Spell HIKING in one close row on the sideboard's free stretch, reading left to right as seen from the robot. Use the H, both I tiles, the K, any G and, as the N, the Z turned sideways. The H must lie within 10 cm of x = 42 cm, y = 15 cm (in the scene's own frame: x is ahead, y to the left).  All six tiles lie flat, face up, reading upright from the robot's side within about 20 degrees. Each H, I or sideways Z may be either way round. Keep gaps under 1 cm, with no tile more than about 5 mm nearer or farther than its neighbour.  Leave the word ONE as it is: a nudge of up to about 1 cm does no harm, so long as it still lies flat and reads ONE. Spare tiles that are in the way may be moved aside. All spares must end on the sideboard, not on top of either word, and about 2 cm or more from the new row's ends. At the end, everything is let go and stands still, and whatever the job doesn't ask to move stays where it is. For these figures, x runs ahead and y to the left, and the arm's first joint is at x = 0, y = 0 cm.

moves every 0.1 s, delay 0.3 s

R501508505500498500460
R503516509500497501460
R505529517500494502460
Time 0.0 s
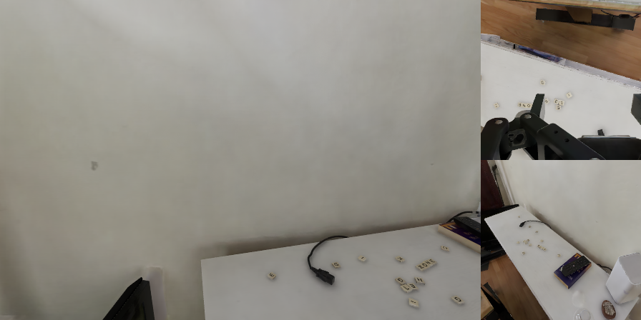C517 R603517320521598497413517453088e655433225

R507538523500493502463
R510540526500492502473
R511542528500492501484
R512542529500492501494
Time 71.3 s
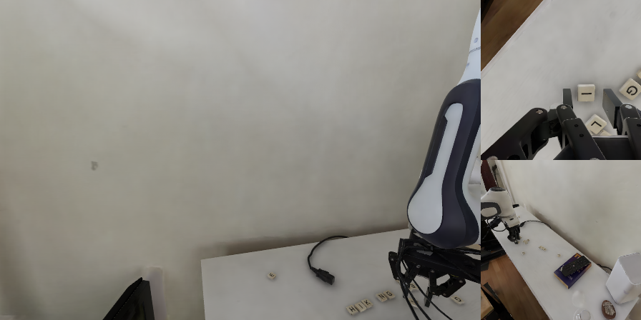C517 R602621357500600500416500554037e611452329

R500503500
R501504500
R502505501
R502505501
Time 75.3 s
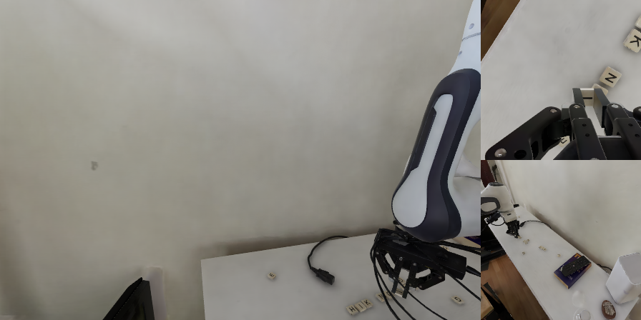C517 R591617359499600502424499565017e605450324

R485503500498521500490
R488506500498521500490
R491508500498521500490
R493509499498520499490
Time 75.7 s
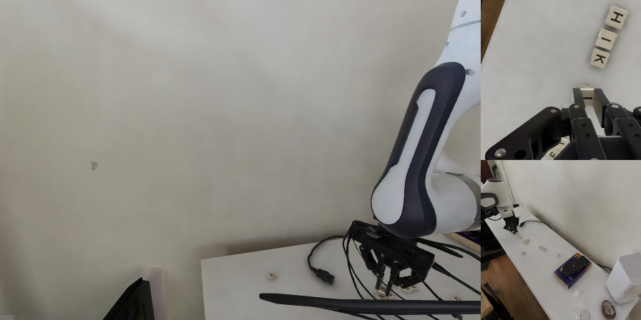C517 R582615359500600502437498578017e599449319

R494509499498518499490
R495509498498516499490
R495509498498511500490
R497510498498507500490
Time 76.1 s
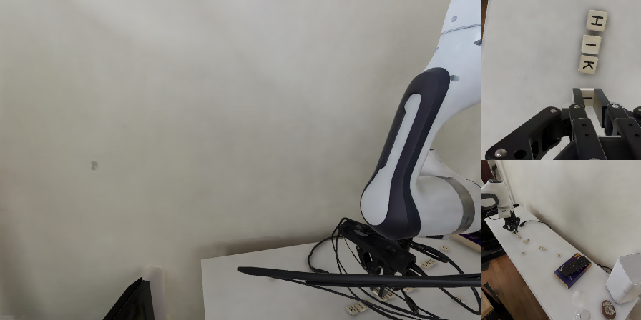C517 R580617360500600502452498588017e596451319

R497507498498505500490
R497504498498504500490
R497502498499504500490
R497500498499503501490
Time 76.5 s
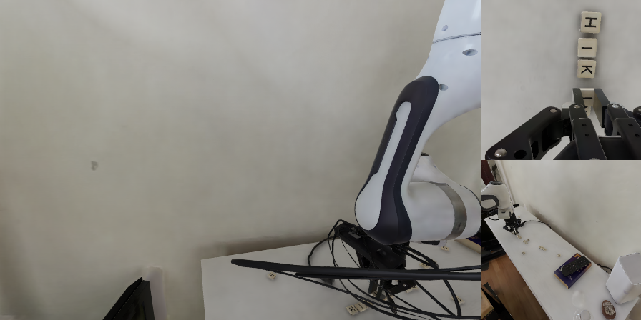C517 R580620360501600501460499592017e594454320

R497499498499503501490
R497499498499503501490
R496500498
R496500498
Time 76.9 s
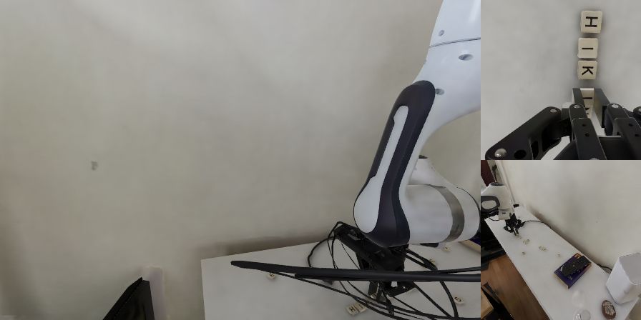C517 R580621360501600501461499592017e594455320

R497502497
R499503498
R500505499
R501506500
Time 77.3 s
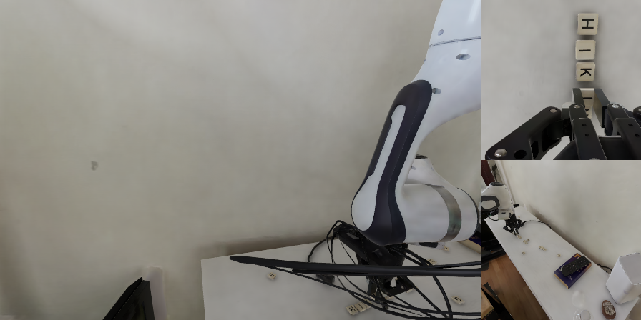C517 R579621360500600501463499593017e594455320

R501506500
R501505501
R501504501
R501504502
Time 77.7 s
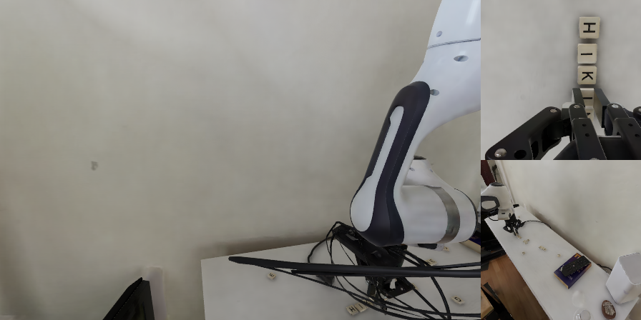C517 R579622359500600500464500593017e593455320

R501503502
R502502502
R502502502
R502501502
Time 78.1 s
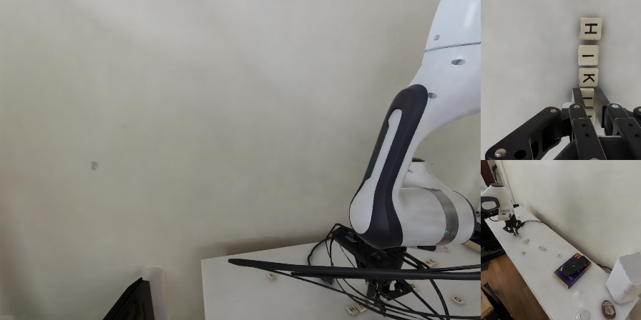C517 R579623359500600500464500593017e593456321

R502501502
R501501502
R501500501
hold
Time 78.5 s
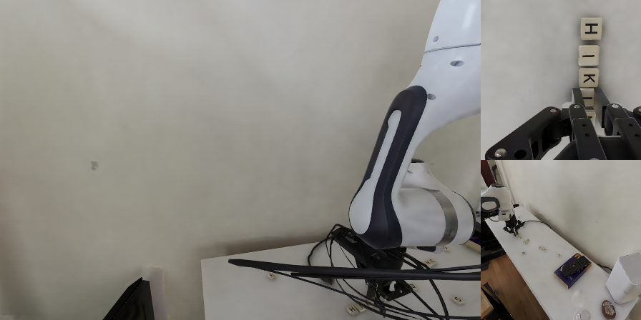C517 R579623359500600500464500593017e593456321

hold
hold
R503500501
R505499501
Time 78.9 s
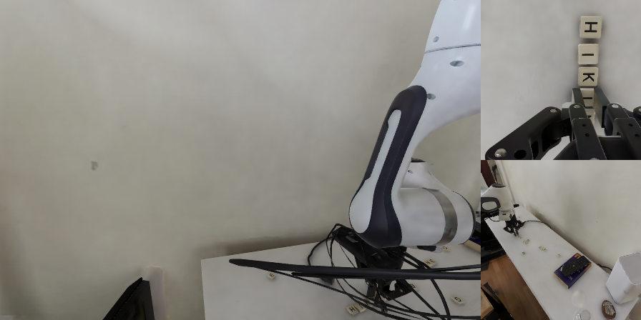C517 R579623360500600500463500593017e594457322

R506499501
R507500501
R507500501
R507500500
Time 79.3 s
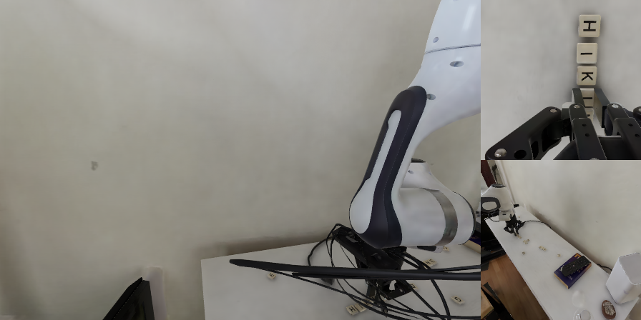C517 R579623360500600500463500593017e594457322

R506500499
R506500499
R505501498
R504501498
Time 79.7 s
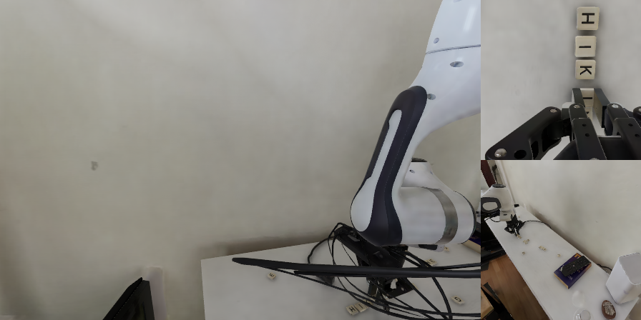C517 R580623361500600500463500593017e594457322

R503501497
R503501497
R503501497
R503501497
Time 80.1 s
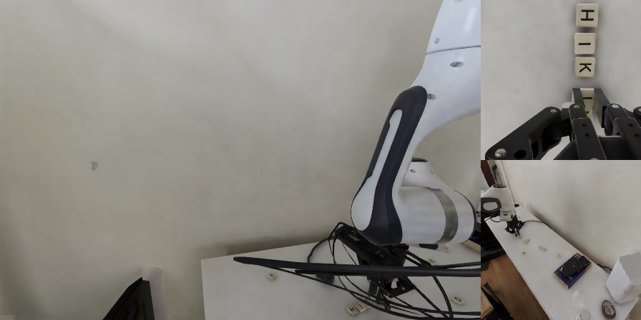C517 R581623361499600500463499593017e595457323

R503501497
R503501497
R503501497
R503501498
R503501498
R503501498
R501500497
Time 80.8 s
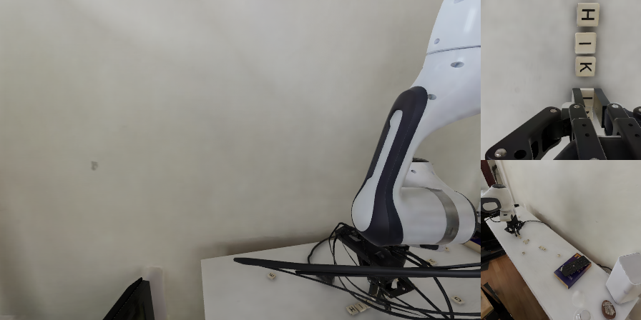C517 R581623361500600501463499593017e595457323

R499499496
R497499496
R496499495
R495499495
R494499494
R493499494
R492500494
R492500494
R493501494
R493501495
R494501495
R494501495
R494501495
R494501495
R494501496
R494501496
R494501496
R494500496
R494499496
R494500496
R495501496
R496501497
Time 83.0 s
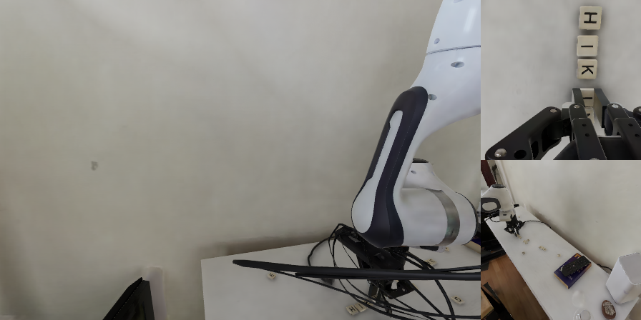C517 R580623361500600501462499593017e594457322

R496501497
R496501497
R496501497
R496501497
R496501497
R496501497
R496501497
R498500498
R499500499
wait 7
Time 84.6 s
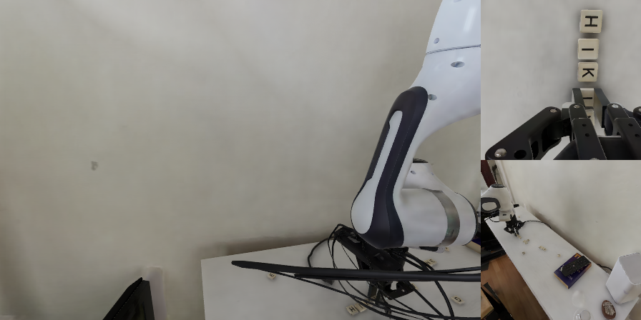C517 R580623360500600501462499593017e594457322

hold
R499500499499500499520
R500500499499500499520
R500498499499500499520
R499496503500500500511
R500492505
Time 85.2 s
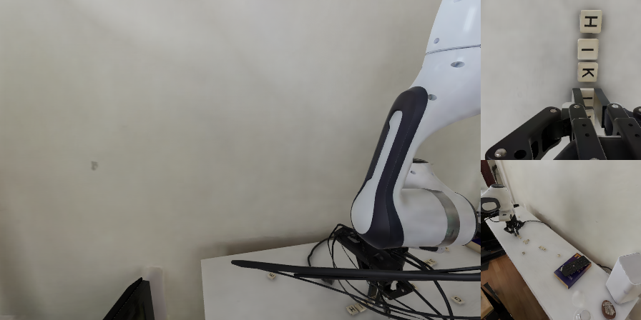C517 R580623360500600501462500593022e594457322

R500488506
R500481506
R500474506
R502462503
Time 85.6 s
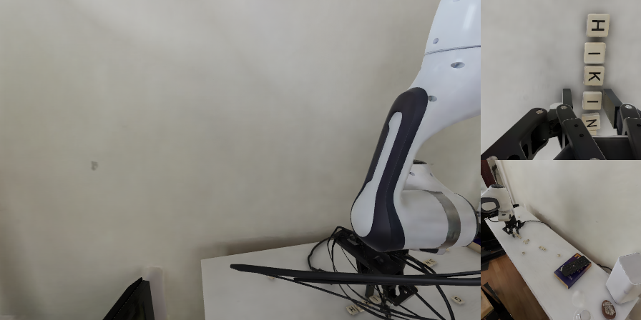C517 R580624358501600500462501593037e593457321

R505452499
R509444494
R512439490
R515437487
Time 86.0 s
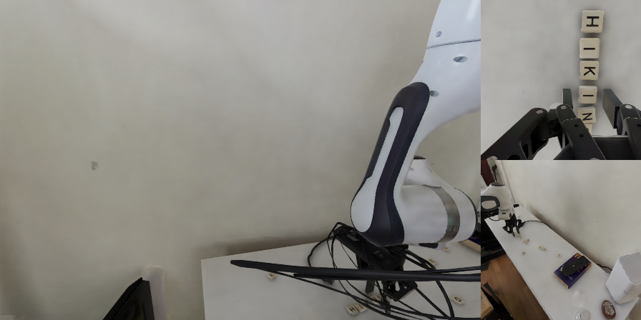C517 R580621360502600500462501593037e593454318

R517437485
R517440484
R517443483
R512457486
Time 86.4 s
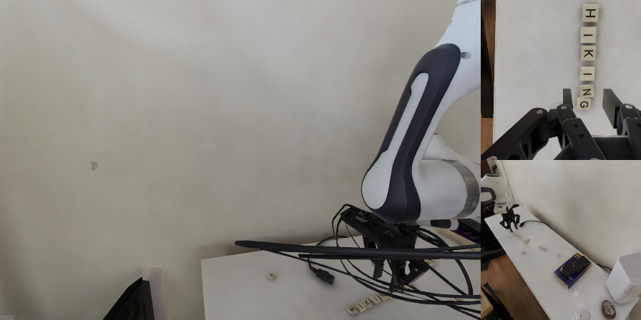C517 R583610359502600500463500593037e595445311

R507470489
R503481492
R501488496
R501491499
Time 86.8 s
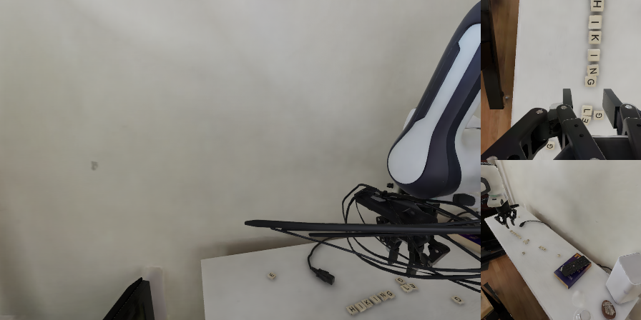C517 R588596355502600500463500593037e602434301

R500492500
R500493500
R499495500
R500497500
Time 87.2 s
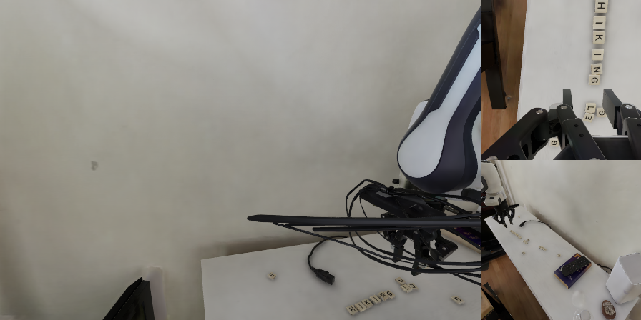C517 R588594354501600500463500593037e605431299

R500500501
hold
R501502501
R501502501
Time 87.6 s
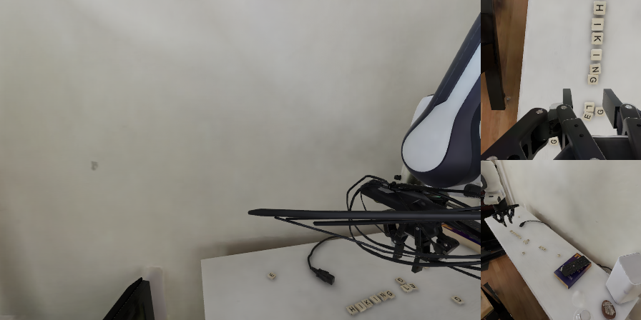C517 R588592354500600500462500593037e607430298

R501502501
R501502501
R500502501
R500502501
R500502501
R500502501
R499502501
R499502501
R499502501
R499501501
R498501501
R498500502
R498500501
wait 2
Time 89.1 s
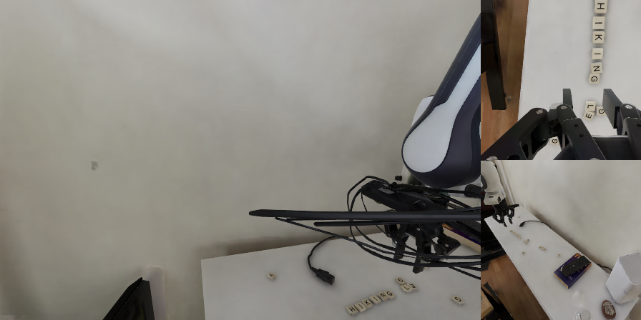C517 R588592354500600500463500593037e607430298

hold
hold
hold
hold
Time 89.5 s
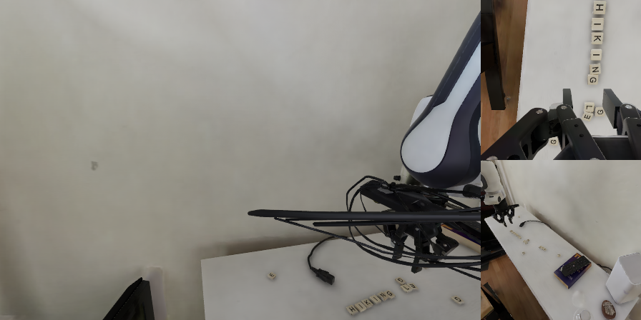C517 R588592354500600500462500593037e607430298

hold
hold
hold
hold
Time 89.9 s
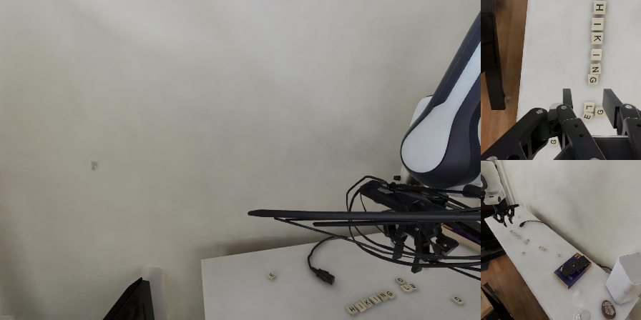C517 R588592354500600500462500593037e607430298

hold
hold
hold
hold
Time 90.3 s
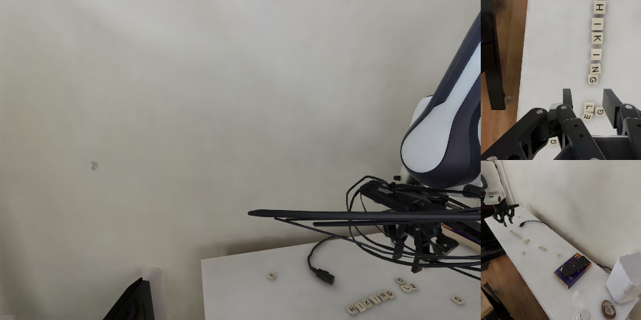C517 R588592354500600500462500593037e607430298

done
